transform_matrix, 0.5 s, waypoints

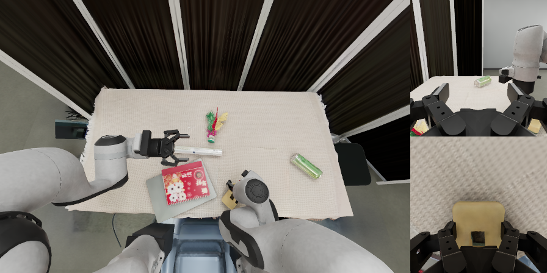R 287 -151 25, 0 1 -100, -59 -81 -1, 57. L 433 82 238, 8 -100 0, -100 -8 0, 85. Camera 259 -1 859, 34 3 -94, 8 -100 0
right matrix: 0.806 -0.592 0.005 0.287 -0.592 -0.806 0.005 -0.151 0.001 -0.007 -1.000 0.025; gripper: 0.057
left matrix: -0.001 -0.997 0.082 0.433 0.003 -0.082 -0.997 0.082 1.000 -0.001 0.003 0.238; gripper: 0.085

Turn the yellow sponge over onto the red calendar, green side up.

right matrix: 0.719 -0.685 -0.114 0.347 -0.648 -0.721 0.243 -0.139 -0.249 -0.101 -0.963 0.132; gripper: 0.017
